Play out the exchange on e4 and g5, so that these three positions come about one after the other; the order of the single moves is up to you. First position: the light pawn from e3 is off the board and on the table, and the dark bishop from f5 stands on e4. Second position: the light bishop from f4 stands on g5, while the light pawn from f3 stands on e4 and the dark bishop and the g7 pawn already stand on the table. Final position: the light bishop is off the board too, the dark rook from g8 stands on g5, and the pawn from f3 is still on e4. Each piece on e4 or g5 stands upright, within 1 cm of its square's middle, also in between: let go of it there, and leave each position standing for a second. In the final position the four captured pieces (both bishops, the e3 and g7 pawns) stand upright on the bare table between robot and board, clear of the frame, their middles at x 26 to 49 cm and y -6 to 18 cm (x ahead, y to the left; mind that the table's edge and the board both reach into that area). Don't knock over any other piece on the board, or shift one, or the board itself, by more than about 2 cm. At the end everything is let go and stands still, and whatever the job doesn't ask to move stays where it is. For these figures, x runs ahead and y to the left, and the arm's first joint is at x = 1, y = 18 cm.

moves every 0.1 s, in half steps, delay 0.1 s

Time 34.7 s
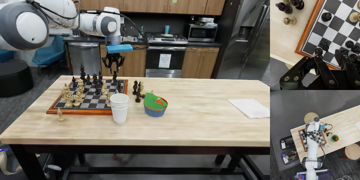C530 R471594462500600500410500457040e419518354

hold
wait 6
R499518498
R499534498
R500546500
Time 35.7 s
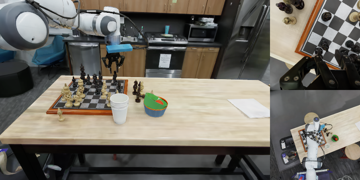C530 R471594462500600500410500457040e419518354

R501542504
R503540508
R502536510
R502532510
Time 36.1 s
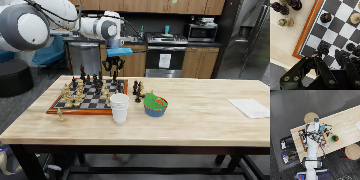C530 R471599461500600498410499457040e419519355

R502530510
R502528510
R502528510
R502528510
